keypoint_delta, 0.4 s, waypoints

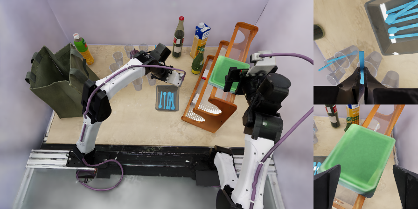R 311 522 391, 5 24 97, 100 -9 -3, 90. L 28 734 554, 43 86 29, -37 46 -81, 5. Camera 890, 0 89 46, 100 0 0

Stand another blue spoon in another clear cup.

R500500500500500500500500500 L472484564543450558517452551
